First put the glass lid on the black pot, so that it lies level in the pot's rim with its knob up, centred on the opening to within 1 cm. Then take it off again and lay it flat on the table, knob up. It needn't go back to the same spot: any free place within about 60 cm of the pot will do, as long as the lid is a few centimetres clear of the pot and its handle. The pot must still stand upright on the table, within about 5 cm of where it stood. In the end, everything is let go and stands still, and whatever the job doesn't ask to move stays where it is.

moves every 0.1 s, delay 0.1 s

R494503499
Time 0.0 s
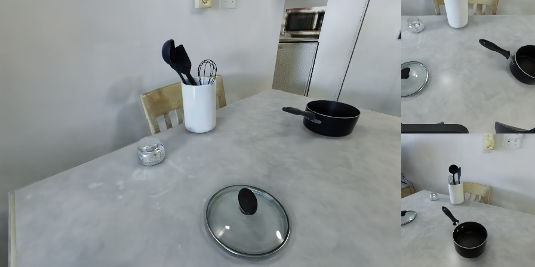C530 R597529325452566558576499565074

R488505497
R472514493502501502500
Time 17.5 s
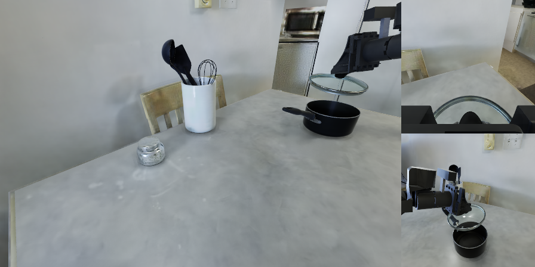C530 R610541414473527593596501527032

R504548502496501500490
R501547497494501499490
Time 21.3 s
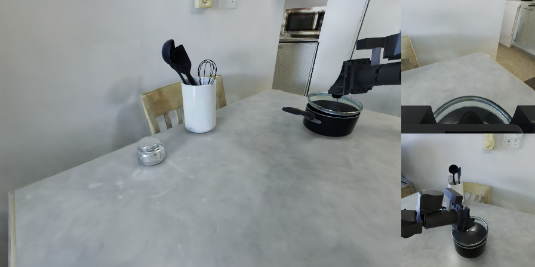C530 R611557414475529592597501526032

R501507500
R501507500
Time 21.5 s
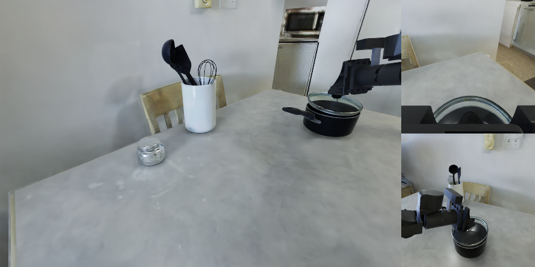C530 R611558414475529592597501526032

R500504500
hold
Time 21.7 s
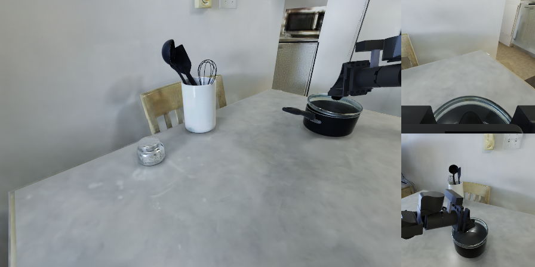C530 R612559414475530592597501526032

hold
hold
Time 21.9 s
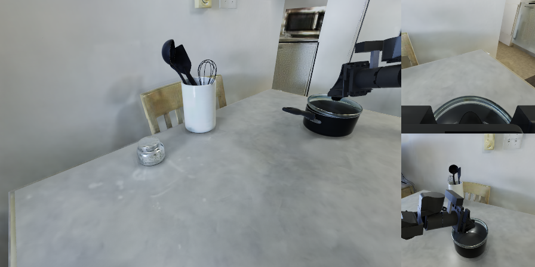C530 R612559414475530592597501526032

R500499499500500500505
R500500498
R500501497
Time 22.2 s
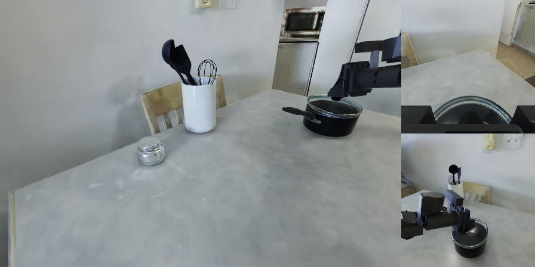C530 R612559414475530592597501526032

R501502497
R500502497
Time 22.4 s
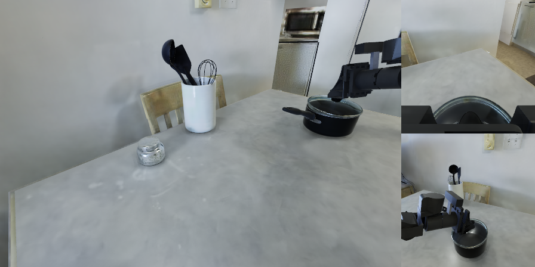C530 R612560414475530592597501526033

R501505496
R501508495
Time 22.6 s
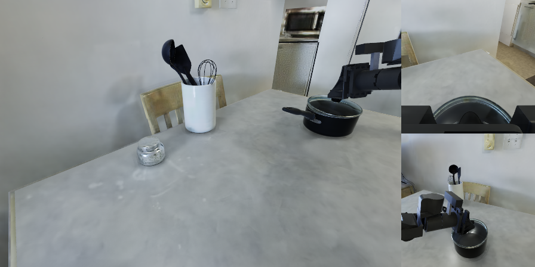C530 R612560413475529592597501526033

R501511495
R501514494
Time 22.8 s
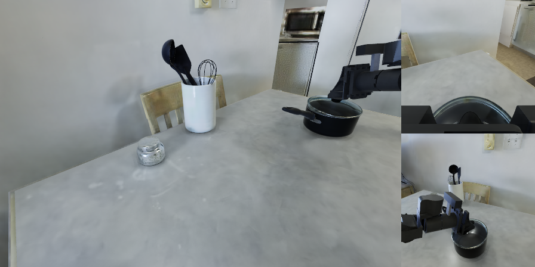C530 R612560413475528593597501526033

R501517493
R501518493497500499500
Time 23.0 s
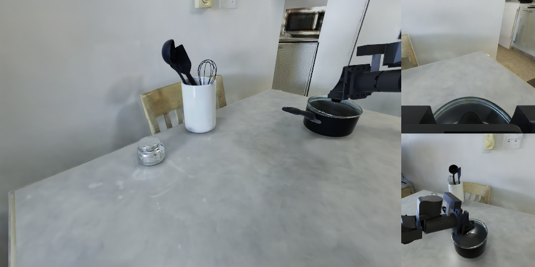C530 R612560413475526593597501526033

R501519493496500499500
R501516494495500499500
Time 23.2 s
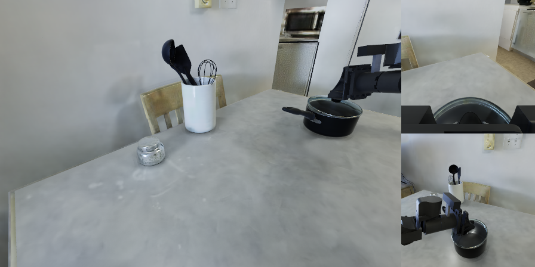C530 R612560413475525593597501526033

R500512495495500499500
R500512495495500499540
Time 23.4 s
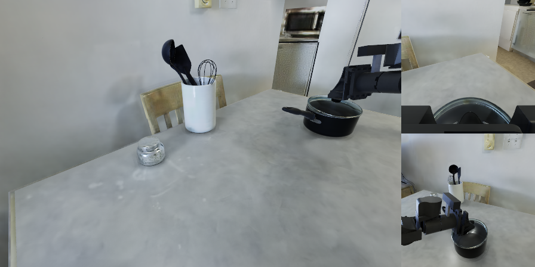C530 R612560413475525593597501526033

R501512496495500499540
R500510496496500499530
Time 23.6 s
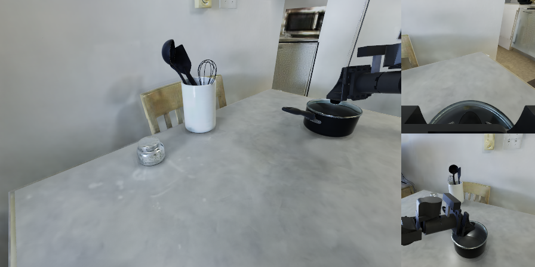C530 R612561413475526593597501526066

R500509496496500499508
R500509497496500499500
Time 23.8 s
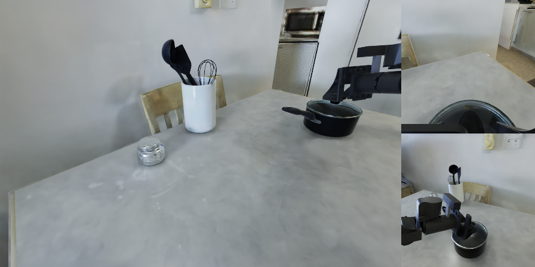C530 R612561413475526593597501526075

R500509497496500499500
R499505498
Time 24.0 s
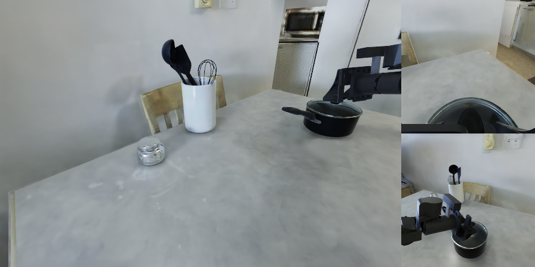C530 R612562412475529592597501526074

R498500502
R498495506
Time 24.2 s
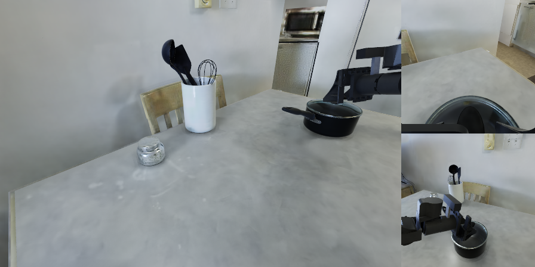C530 R612563412475530592597501526074

R497493507
R497490508
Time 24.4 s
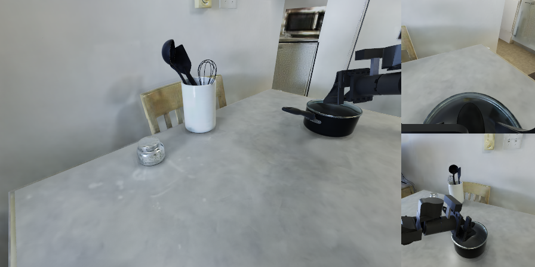C530 R612563412475531592597501526074

R498495505
R498498504
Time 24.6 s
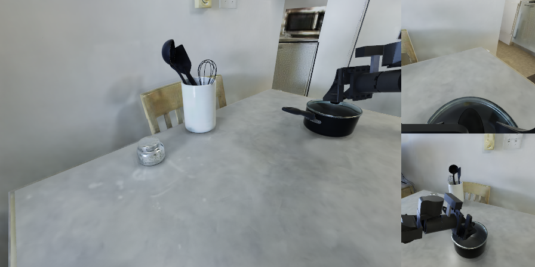C530 R612562413475531592597501526074

R498498504
R498499503
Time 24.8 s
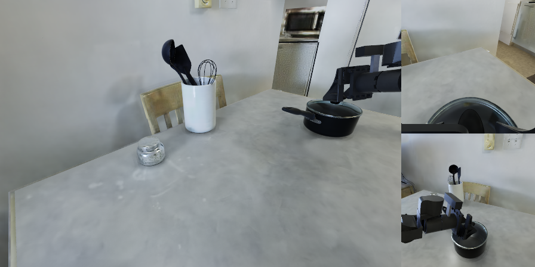C530 R612561413475530592597501526074

R499501502
R499502501
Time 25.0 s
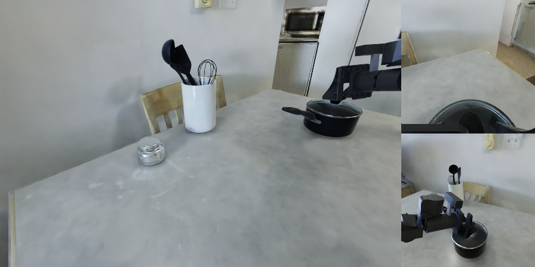C530 R612561414475530592597501526074

R499502500
hold
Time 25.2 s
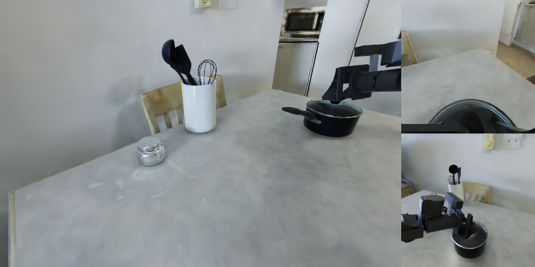C530 R612562414475530592597501526074

hold
hold
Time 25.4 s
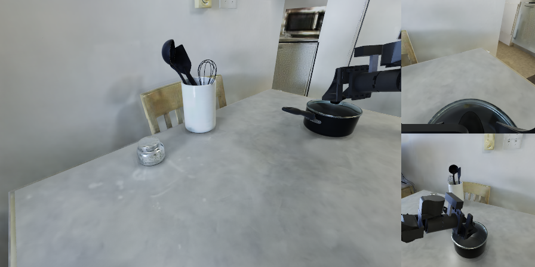C530 R612562414475530592597501526074

R500499500501500501460
R500499500501500501460
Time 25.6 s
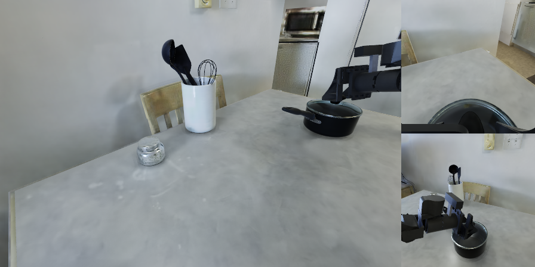C530 R612562414475530592597501526048

R499500500500500500460
R500500499500500500463
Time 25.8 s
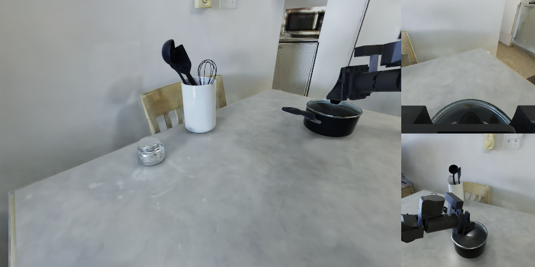C530 R612562414475530592597501526033

R500500500500500500468
R500500499500500500468
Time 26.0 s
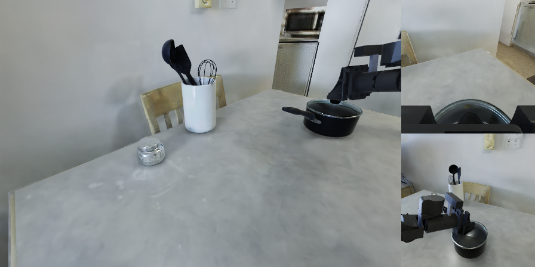C530 R612562414475530592597501526032

R500500499500500500468
R499496501501500501490
R499492503502500501490
R498481507505500502490
R497469511508500502490
R497457511507500502490
